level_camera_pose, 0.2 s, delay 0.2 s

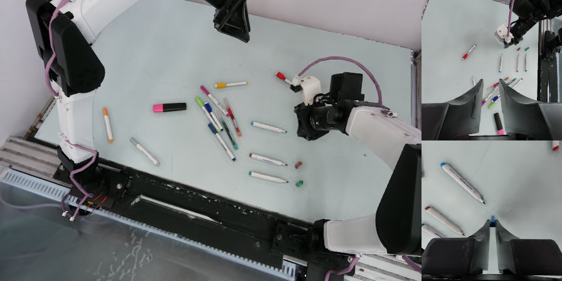R 260 664 320, -25 86 44, 88 1 47, 11. L 83 440 468, 85 49 -21, -15 -16 -98, 30. Camera 712, 0 92 40, 100 0 0
R565666330475586544588501547011 L521610367585549479485484402030

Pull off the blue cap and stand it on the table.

R565672332475585547588499548000 L521606365587543476480486403031
